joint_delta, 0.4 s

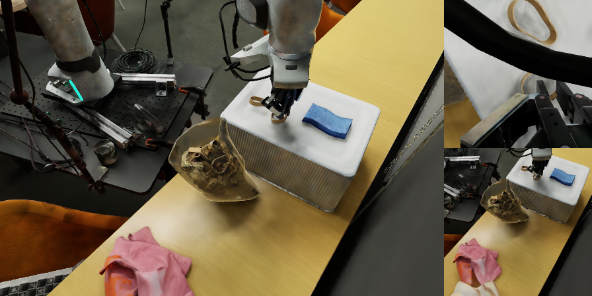R joints 51 47 -65 -106 58 119 -6, 643 -21 179, 7 12 -99, 53 84 14, 18. Camera 665 -552 683, -21 58 -79, 94 33 0

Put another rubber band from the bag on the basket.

R498506500512501501511524
